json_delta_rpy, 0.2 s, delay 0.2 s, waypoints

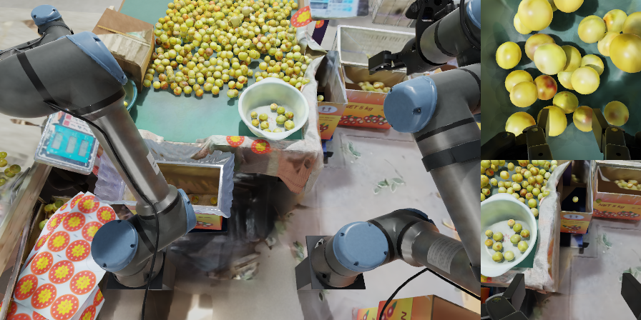R 374 -368 835, 52 1 -86, 0 -100 0, 88. L 634 586 486, 0 1 -100, -82 57 1, 43. Camera -172 15 1333, 50 -2 -87, 0 -100 2

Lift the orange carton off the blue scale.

{"left": {"position": {"x": -0.7, "y": -12.1, "z": 4.9}, "rotation": {"roll": 0.2, "pitch": -0.5, "yaw": 0.2}, "grip": 0.50}}
